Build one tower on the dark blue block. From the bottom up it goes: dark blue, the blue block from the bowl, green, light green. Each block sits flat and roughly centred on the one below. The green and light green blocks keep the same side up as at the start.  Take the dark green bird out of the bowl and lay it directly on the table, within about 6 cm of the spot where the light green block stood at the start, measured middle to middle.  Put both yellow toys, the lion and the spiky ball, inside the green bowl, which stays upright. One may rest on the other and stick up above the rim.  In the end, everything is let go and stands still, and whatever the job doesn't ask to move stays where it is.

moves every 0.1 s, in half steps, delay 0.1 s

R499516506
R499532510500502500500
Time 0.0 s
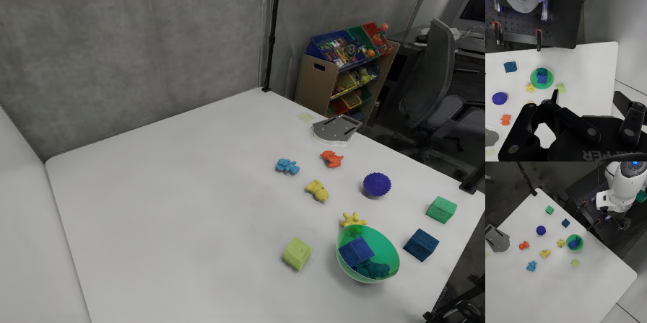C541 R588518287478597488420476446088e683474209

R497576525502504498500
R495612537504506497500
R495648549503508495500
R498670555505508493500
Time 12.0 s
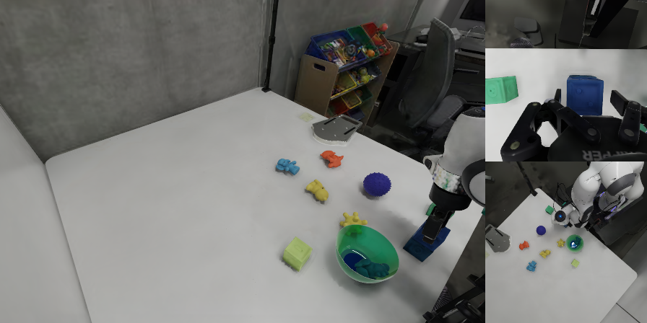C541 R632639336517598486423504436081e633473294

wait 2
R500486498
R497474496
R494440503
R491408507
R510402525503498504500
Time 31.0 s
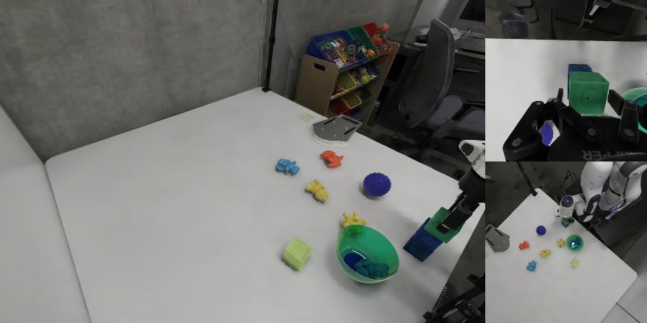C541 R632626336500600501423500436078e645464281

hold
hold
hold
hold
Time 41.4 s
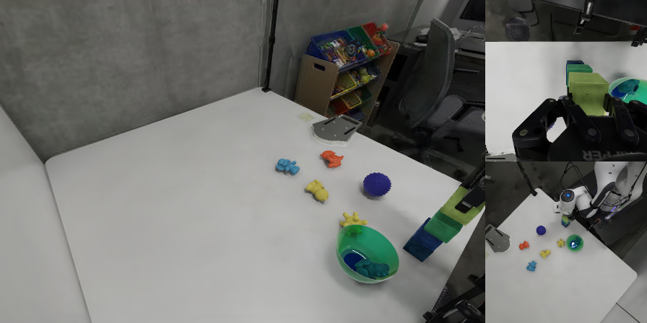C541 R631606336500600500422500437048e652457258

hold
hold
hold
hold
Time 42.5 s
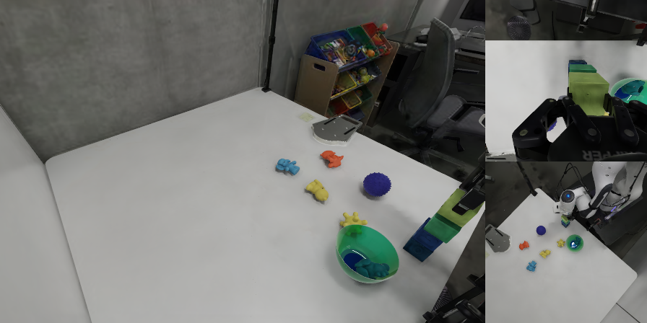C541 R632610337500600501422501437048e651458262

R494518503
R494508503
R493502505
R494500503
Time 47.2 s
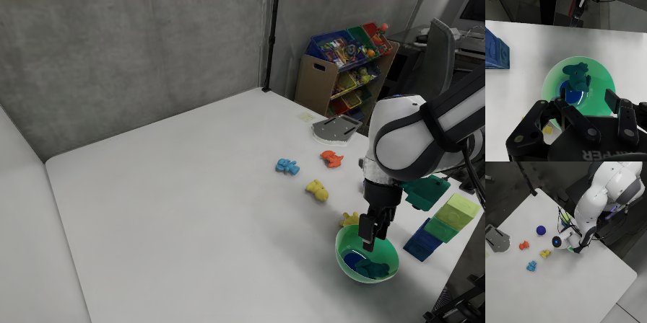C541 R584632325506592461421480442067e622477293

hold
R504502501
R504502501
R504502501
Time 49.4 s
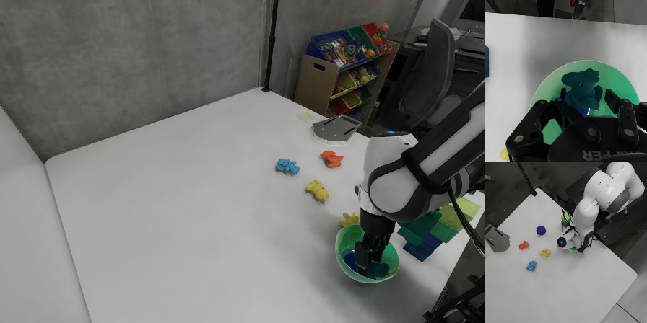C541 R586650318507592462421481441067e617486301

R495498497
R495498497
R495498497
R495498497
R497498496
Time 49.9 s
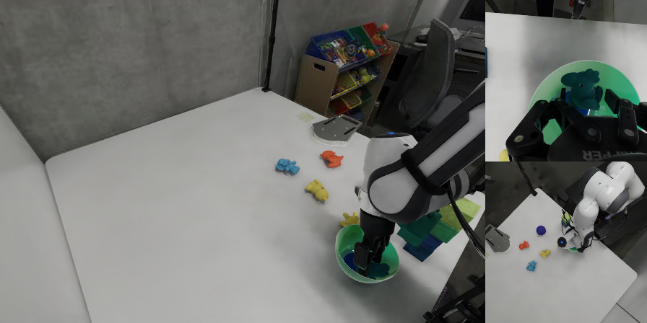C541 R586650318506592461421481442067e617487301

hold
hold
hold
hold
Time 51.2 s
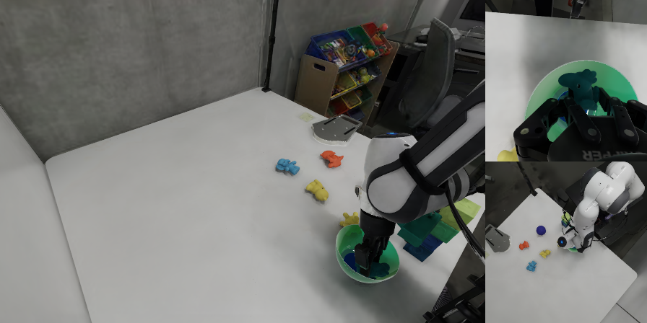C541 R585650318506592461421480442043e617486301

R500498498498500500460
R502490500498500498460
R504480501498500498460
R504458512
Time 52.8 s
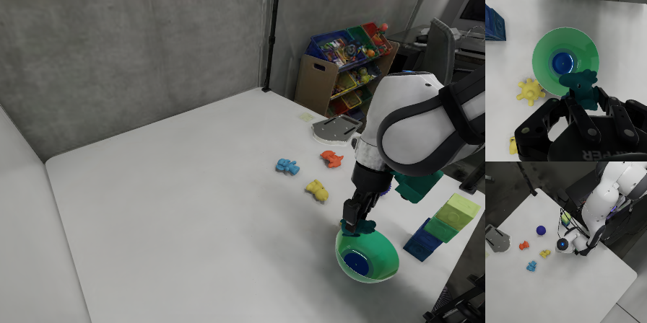C541 R569623332497598482423487438041e622472285

R365558485555500516490
R391578503536502511490
R412596521523502505490
R428604536512502502490
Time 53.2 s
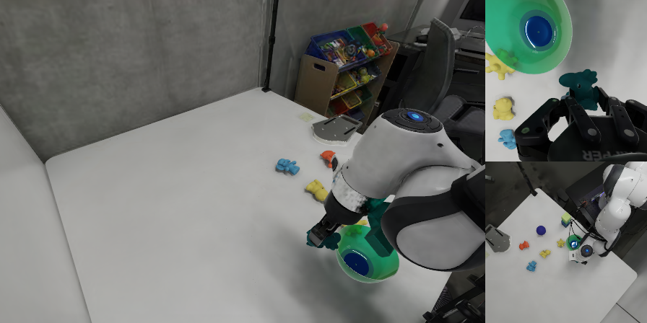C541 R549629327489599509424498435041e610476279

R433606544508502501490
R445592538
R454576531
R467554521
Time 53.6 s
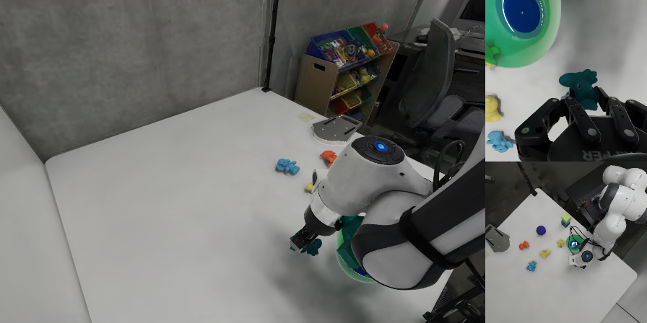C541 R542640330489599512424500435041e600485281

R476536514
R481524509
R487520506
R491518505
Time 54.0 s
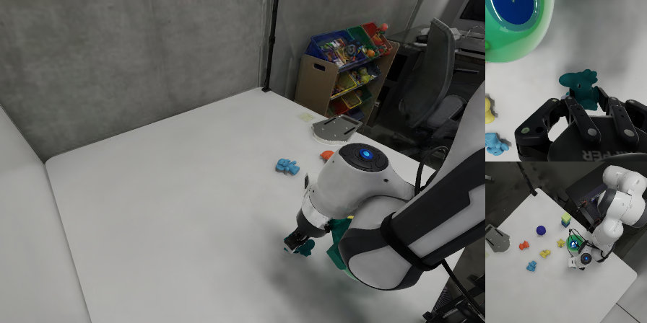C541 R539644332489599513424500435041e597490283

R494514503
R498510502
hold
hold
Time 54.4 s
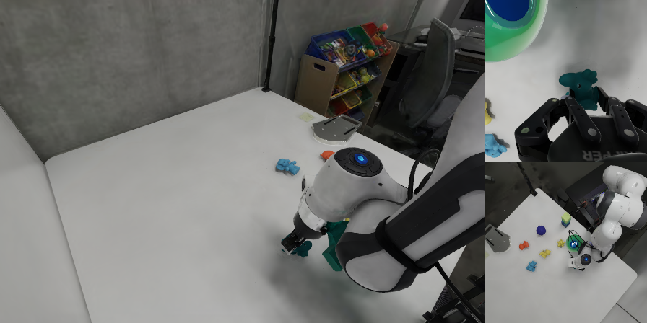C541 R538646332489598514424500436041e595492284

R502496500
R502496498
R502496498
R502496498
R502496498
R502496498
R502496498
R502496498
R498506500
R494516503
R494534503
R494552503
R493554505
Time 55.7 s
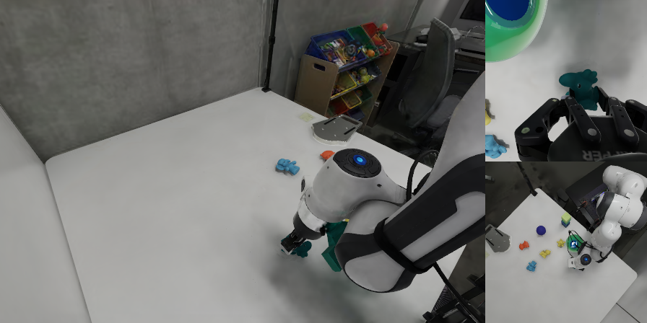C541 R538647332489598514424500436041e595493284

R493550505
R492536503
R492524501
R494516501
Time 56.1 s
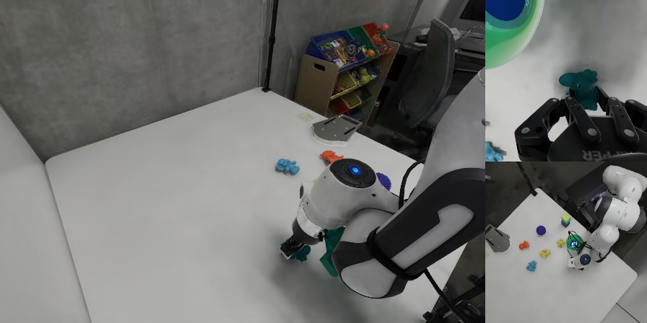C541 R538652332489598514424501435041e593497285

R496512499
R496512499498500500526
R497512496498500500526
R497512496498500500526
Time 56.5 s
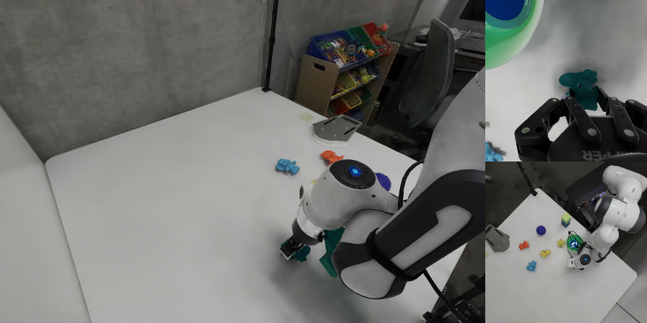C541 R538653332489598514424501435045e593497285

R497512496498500500519
R497512496498500500509
R497512496
R498510498
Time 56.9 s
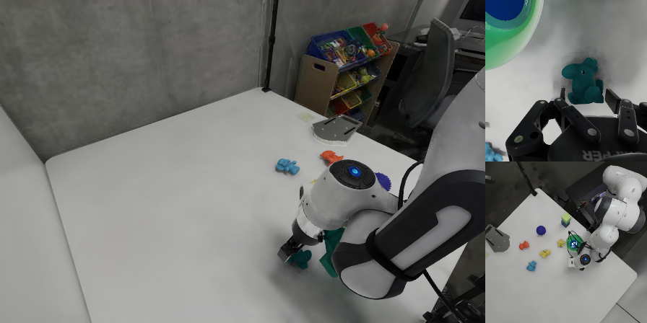C541 R538653332489598514424501435067e592497285

R498508500
R496506503
R499502504
hold
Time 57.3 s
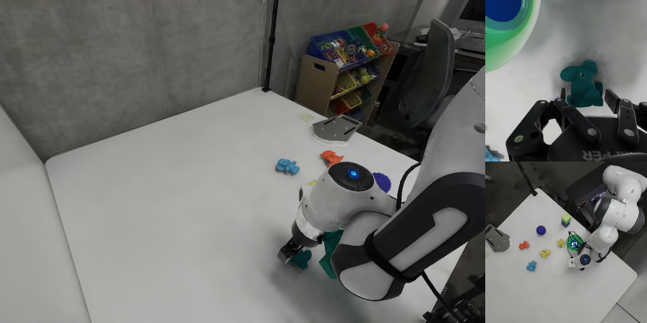C541 R538654332489599513424500435067e592498286

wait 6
R505486495
R511474490
R516442488
R520410483
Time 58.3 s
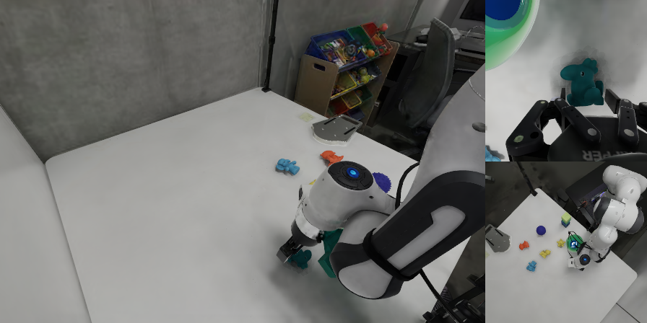C541 R538654332489599513423500436067e593497286

R535396501498500498500
R547392520495500495500
R566416565493500491506
R577442604490498489506
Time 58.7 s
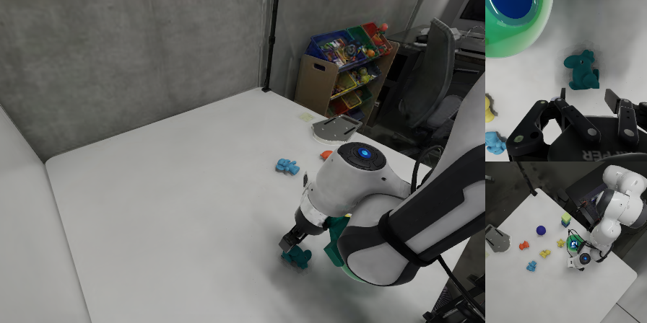C541 R539642335488598513423499436067e598490286

R585466629488498488509
R581484642486498488500
R573492643486498490508
R565498642486498490505
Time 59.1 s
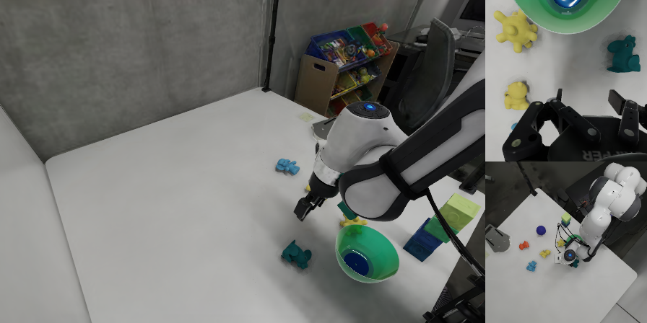C541 R552636355493599509423500437077e608487293

R558508641486496490508
R554512642486496490500
R547528629489496492505
R539542618489498492500
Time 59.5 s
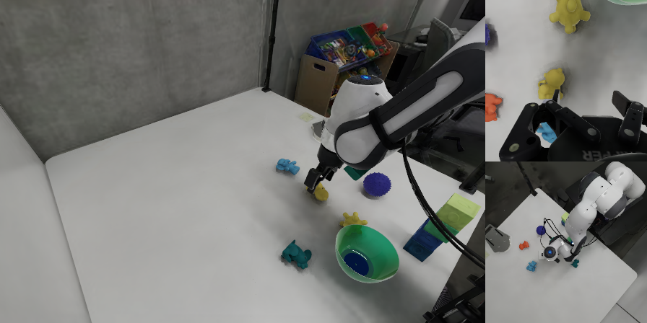C541 R564635377497600504423500436085e614492303

R527562591491498493500
R518576570493496495500
R509570547495496497500
R502558530
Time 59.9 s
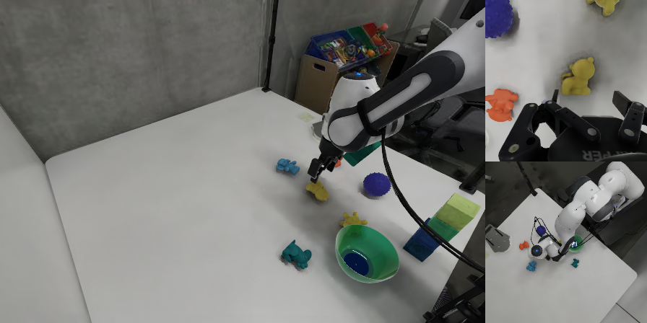C541 R570642392499600501423500437087e615501312

R496534517
R491516509
R492504503
R494498499
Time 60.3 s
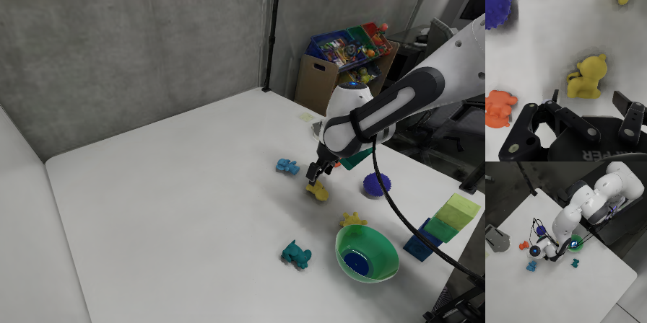C541 R571648395499600501423500436087e615508315

R497498496
R499500496
R499500496
hold
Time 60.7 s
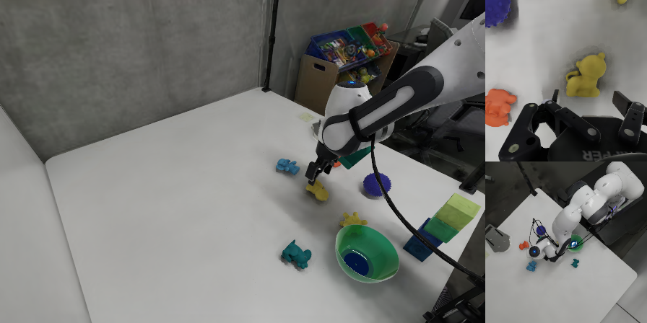C541 R570648395500600500423500436087e615508315

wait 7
R500498502
R502512500
R506526497
R506544497
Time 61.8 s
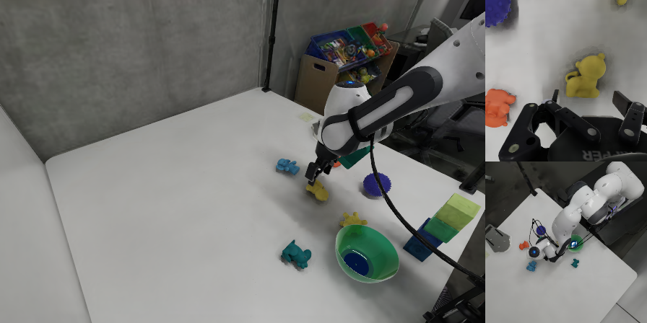C541 R570648394500600499424500435087e615509315

R504558499
R501558506
R497552510
R499538506
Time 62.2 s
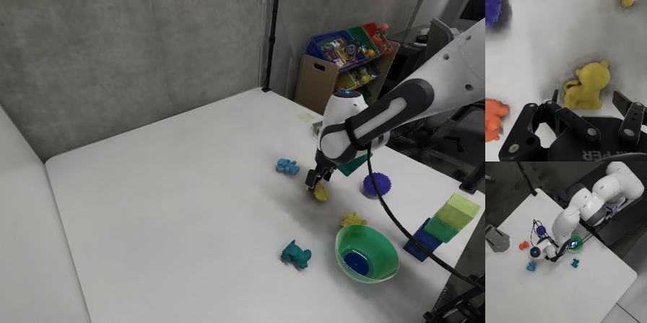C541 R572655393502600497424500435087e614513316

R501526504505500503500
R501514504
R501504504
R499500506
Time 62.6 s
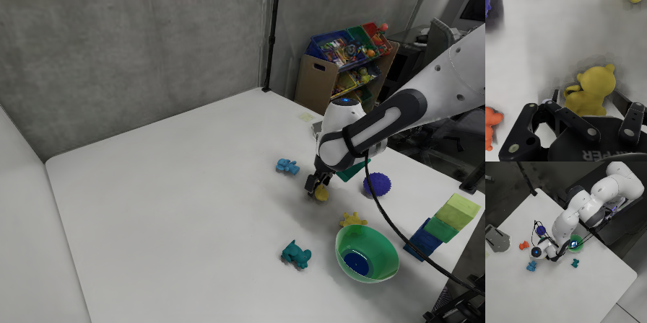C541 R572659392502600498424500435087e613516317

R499500506
R499500506
R499500506
hold
hold
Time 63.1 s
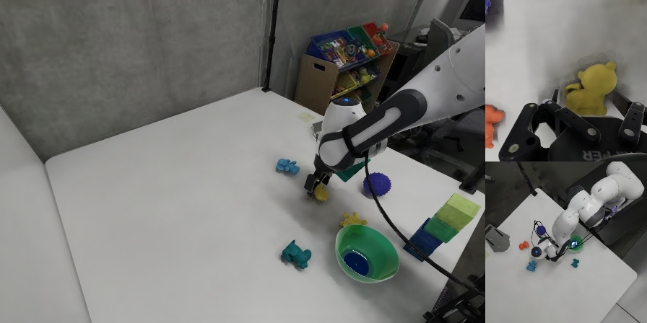C541 R571659393501600499424500435087e613516317

R501502496
R501500494
R501500494
R499498496
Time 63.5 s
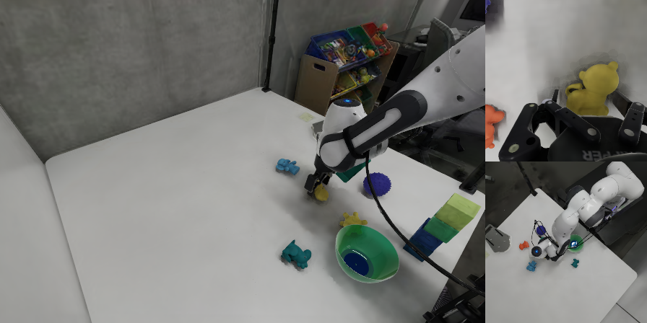C541 R572660393500600500424500435087e614516317

R500496498
R500496498
R500496500
R500494500500500500460
R500494500500500500460
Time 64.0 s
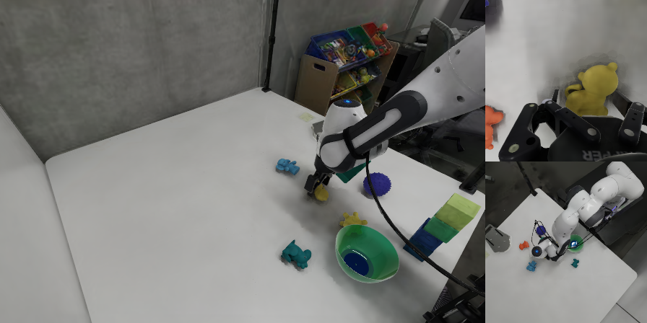C541 R572660393500600500424500435086e614516317

R500494498500500500460
R500494498500500500460
R502494498500500500460
R502496498500500500460
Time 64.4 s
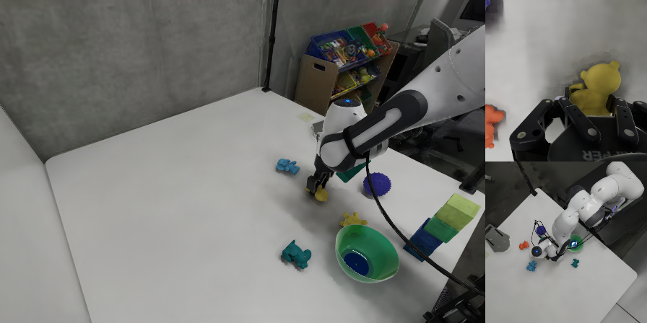C541 R572660393500600500424500435056e614516317

R501498496500500500460
R502498498500500500460
R503486493
R505472489
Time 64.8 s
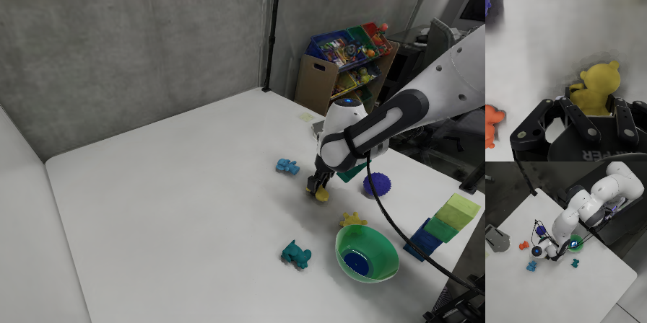C541 R572659393500600500424500435055e614515317

R505436491
R503404493
R505384477
R512376454498496498490
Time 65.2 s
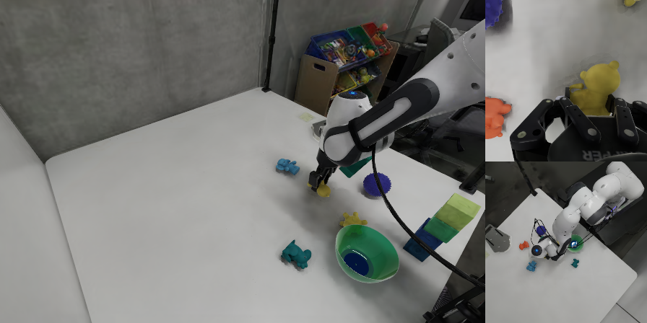C541 R572651393499600501424500435055e615508315

R517396409495490497490
R522420372495486497490
R531444336495482495490
R537458317499480496490
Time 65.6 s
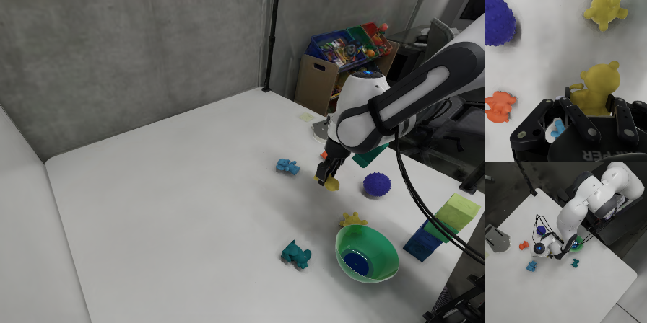C541 R573637382499600500427499432055e618494307

R541464308502478498490
R545462306504476497490
R544462312504478497490
R543460320504478497490
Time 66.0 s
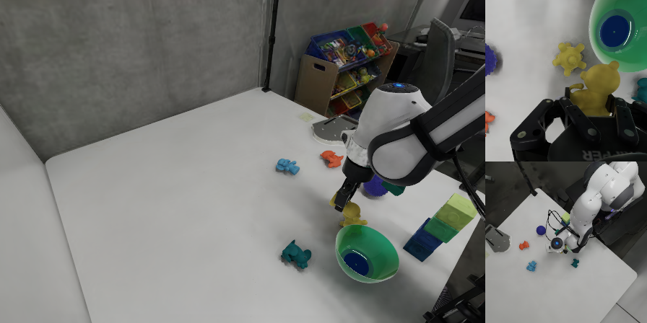C541 R577634354500600498435498424055e620480296

R535476350504482499490
R527492375504488499490
R517506421504494501490
R506516457
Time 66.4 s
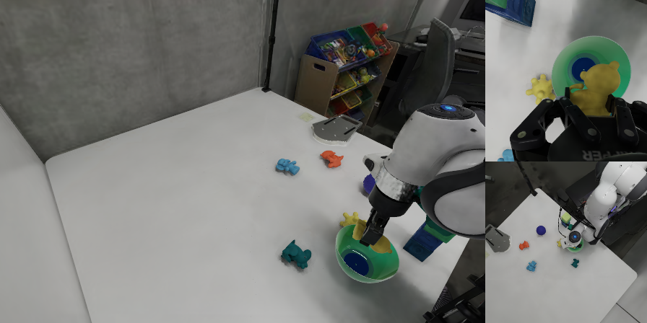C541 R583632329500600498443499418055e623472286

R496510488
R491504507
R484502514
R482500517
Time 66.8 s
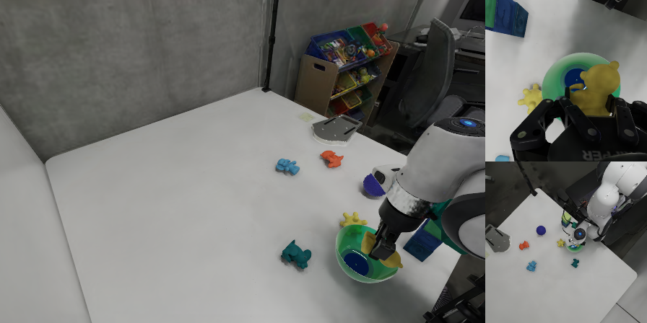C541 R585634323500600498444499417055e623471284

R484500516
R484500516
R484500516
R488502514
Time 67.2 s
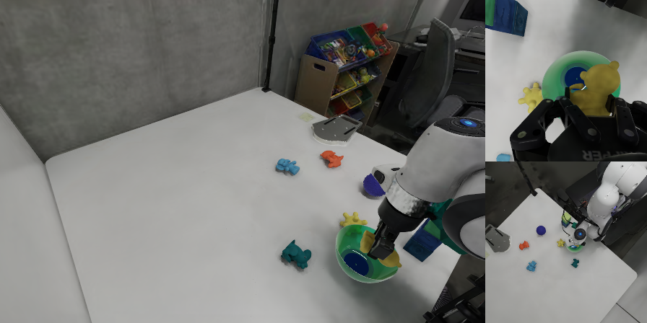C541 R584634324500600499444499417055e623471284

R493504511
R499506506
R503508504
R502506502
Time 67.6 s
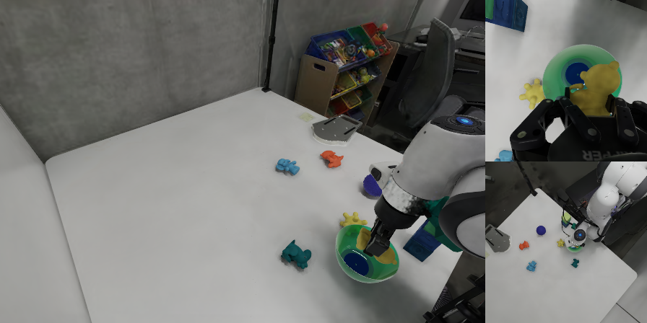C541 R583633326499600500443500418055e623471285

hold
hold
hold
hold
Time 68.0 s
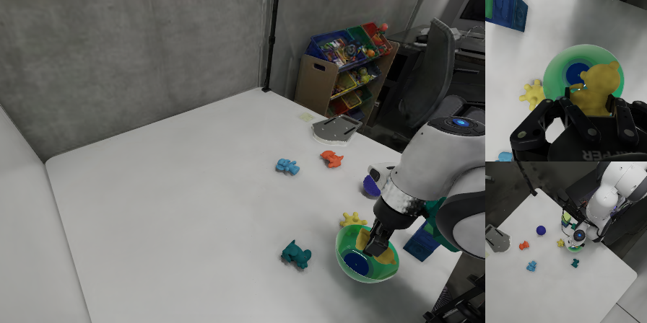C541 R583634326500600500443500418055e622472285

hold
R502498498500500498460
R502498498500500498460
R502498498500500498460
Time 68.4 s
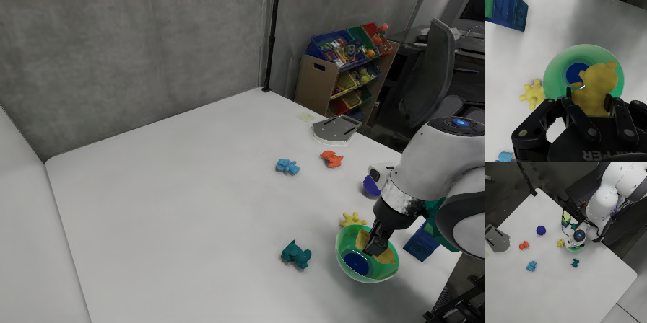C541 R583634326500600500443500418051e622472285

R500498498500500500460
R500496500
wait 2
R498508502
R497520505
R497546505
R497574507
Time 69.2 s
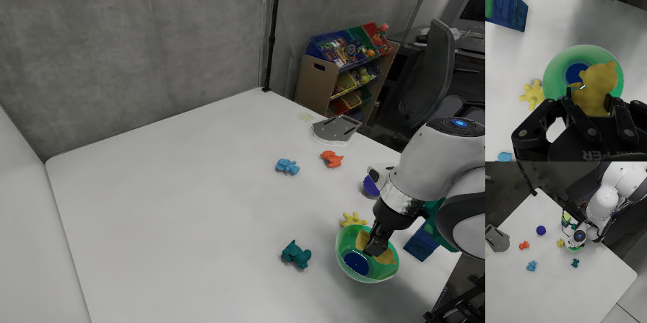C541 R583635326500600500443500418051e621473286

R495594507
R493608507
R493608507
R491602507
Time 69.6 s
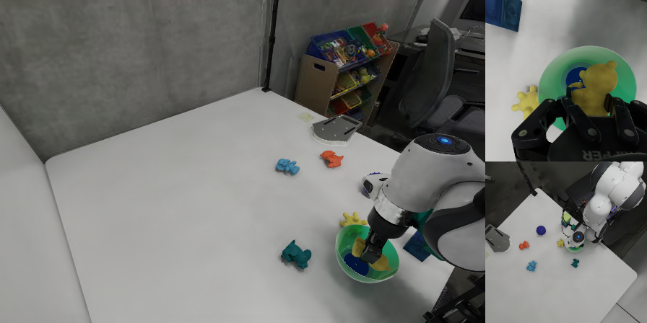C541 R583645326501600499443500418051e616479291

R491580509
R491560509
R493536507
R495522505
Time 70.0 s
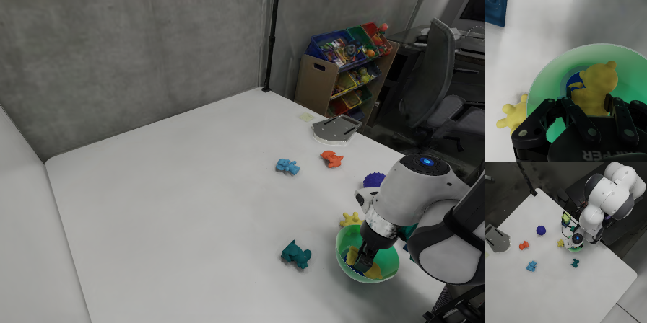C541 R583655326501600499443500418051e610488297

R496512503
R498510500
R498508500502500502515
R498508498502500502515
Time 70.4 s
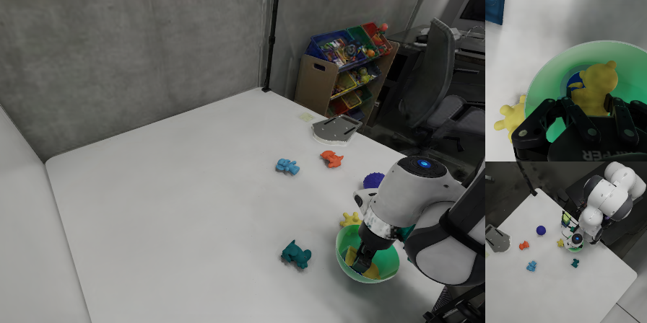C541 R583656326501600499443500418051e610489298

R500508498502500502515
R500508498502500502509
R500508500
R500508498
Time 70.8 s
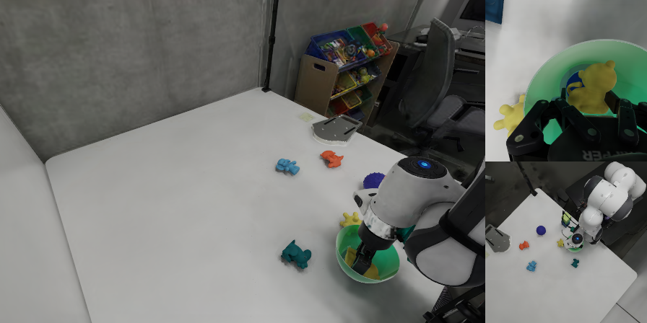C541 R583656326501600499443500418065e609490298

R502506498
hold
hold
hold
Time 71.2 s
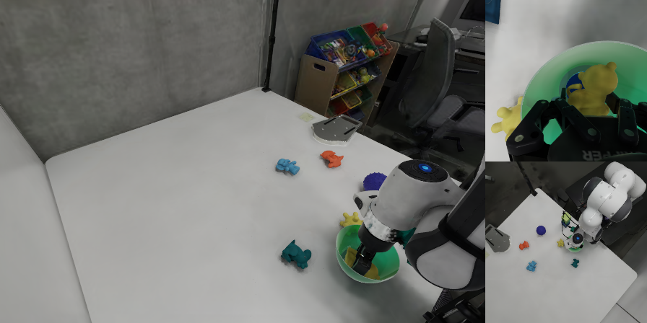C541 R583658326501600500443500418065e609490298

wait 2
R502488498
R503480495
R503454495
R503428495
R505402495
R509386491
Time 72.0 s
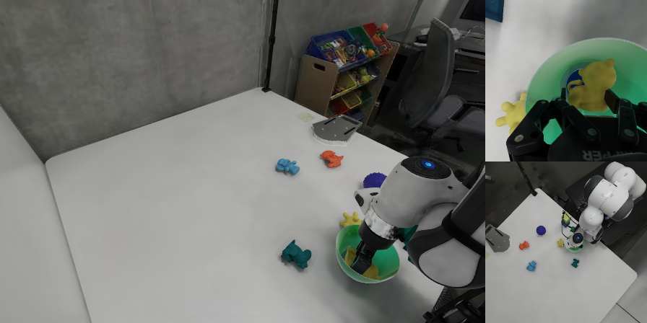C541 R582654327500600501443500418065e610488297

R512378488
R514378486496502499500
R517394494493518497500
R521412503490534497500
